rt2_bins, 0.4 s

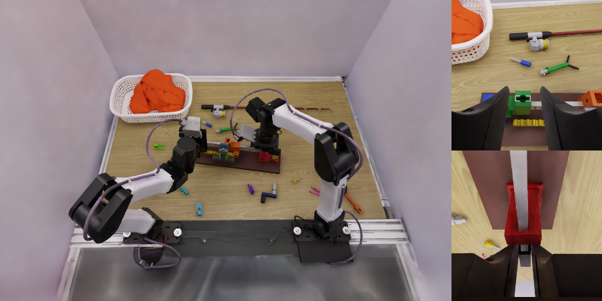R 300 -143 75, -1 0 -100, 99 -16 -1, 14. L 339 139 147, 97 -17 -18, -16 -99 4, 41. Camera -183 49 938, 49 -1 -87, -1 -100 1

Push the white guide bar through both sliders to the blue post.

0 128 128 128 128 128 129 255 125 128 131 129 128 128 131
